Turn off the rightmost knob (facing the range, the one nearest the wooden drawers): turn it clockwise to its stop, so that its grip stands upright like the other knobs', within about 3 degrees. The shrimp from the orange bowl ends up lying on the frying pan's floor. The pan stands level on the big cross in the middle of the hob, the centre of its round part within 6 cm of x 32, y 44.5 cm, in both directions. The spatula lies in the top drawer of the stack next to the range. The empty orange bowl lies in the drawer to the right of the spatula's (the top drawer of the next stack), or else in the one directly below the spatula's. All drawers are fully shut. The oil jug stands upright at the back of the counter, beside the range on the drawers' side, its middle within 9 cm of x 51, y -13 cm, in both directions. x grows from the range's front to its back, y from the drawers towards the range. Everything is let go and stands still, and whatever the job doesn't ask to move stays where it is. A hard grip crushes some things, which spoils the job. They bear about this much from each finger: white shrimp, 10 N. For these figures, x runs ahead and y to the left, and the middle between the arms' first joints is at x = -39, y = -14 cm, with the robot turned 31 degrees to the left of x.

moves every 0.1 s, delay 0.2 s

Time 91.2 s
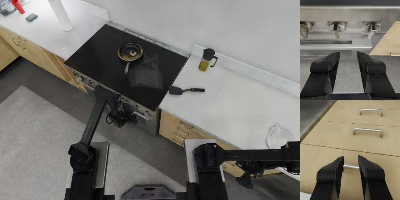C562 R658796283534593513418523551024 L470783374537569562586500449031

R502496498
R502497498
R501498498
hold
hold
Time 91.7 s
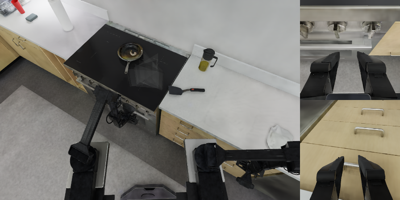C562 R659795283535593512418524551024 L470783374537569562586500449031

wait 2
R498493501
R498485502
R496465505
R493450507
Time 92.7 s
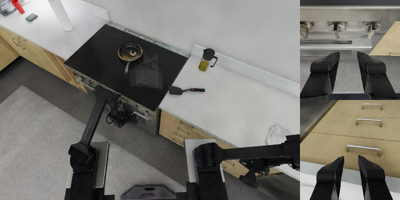C562 R655772285536593512419525553024 L470783374537569562586500449031

R474478540494472497500
R473488544493468498500
R473495547493465497500
R473498547493464497500
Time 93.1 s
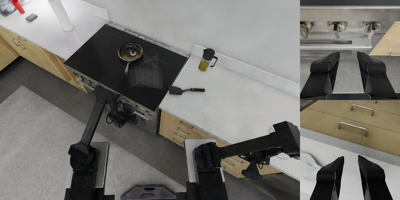C562 R647761297536592515408531525024 L470783374537569562586500449031

R474499546493464496500
R475498545493465495500
R474498544494465495500
R474499543495465494500
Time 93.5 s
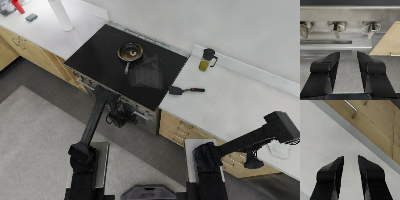C562 R638760313532592521409536480024 L470783374537569562586500449031

R473499541495464493500
R471500540495464493500
R469499538495465493500
R468500536495465493500
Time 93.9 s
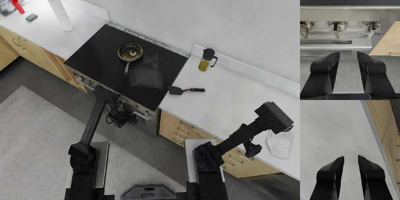C562 R629759327529591528430540441024 L470783374537569562586500449031

R467501532495465493500
R465501530495465492500
R459502529496467491500
R452503529496469491500
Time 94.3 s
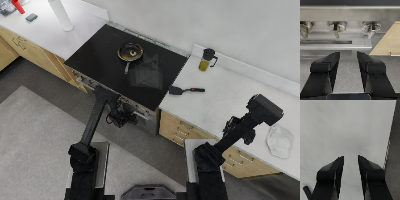C562 R618758339525591533467540415024 L470783374537569562586500449031

R446504525497472491500
R442505520496474491500
R442506513496475490500
R441508506494475489500
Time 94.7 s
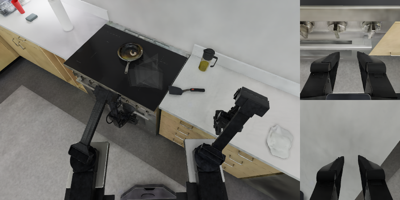C562 R601758348523590538505538408024 L470783374537569562586500449031

R444509500494474488500
R447510496494474487500
R450510494495474486500
R451509494496473485500
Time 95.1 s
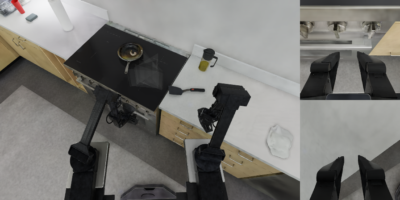C562 R581759351523588540540529413024 L470783374537569562586500449031

R452510494497473484500
R453511493497473484500
R457516496498475482500
R461521499499477480500
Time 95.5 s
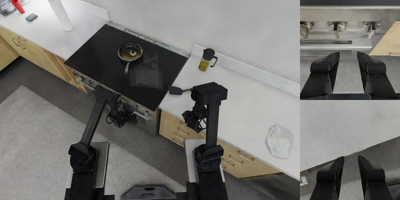C562 R563761349525586545571515431024 L470783374537569562586500449031

R469537501501485486500
R475550501502491492500
R488559503502497496500
R496562504502501497500
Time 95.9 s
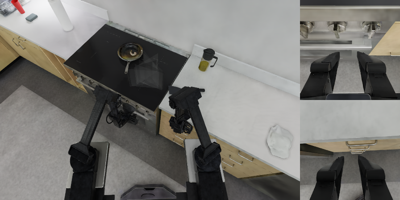C562 R551772349529581550586501448024 L470783374537569562586500449031

R500549502502502499500
R500535502
R500520500
R500511499
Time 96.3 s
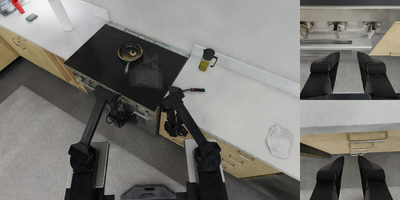C562 R551788350532580551585500447024 L470783374537569562586500449031

R500506499
R500504499
R500504499
R501504498
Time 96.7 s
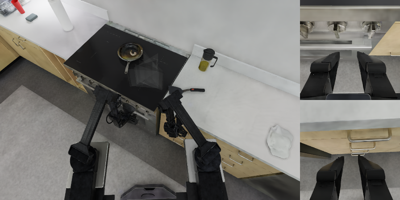C562 R550790351531580551585500447024 L470783374537569562586500449031

R501503499
R499502499
hold
hold
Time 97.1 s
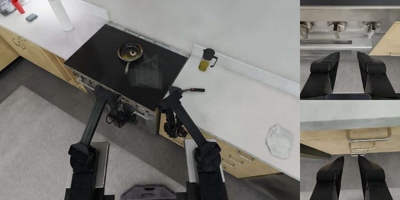C562 R551791351532580551585500447024 L470783374537569562586500449031

hold
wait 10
R503501508501500499500
R507502515
R512506523
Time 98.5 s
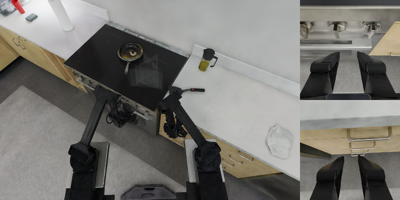C562 R550791351531580552585501447024 L470783374537569562586500449031

R516509527502501499500
R514514525
R512517521
R509517517
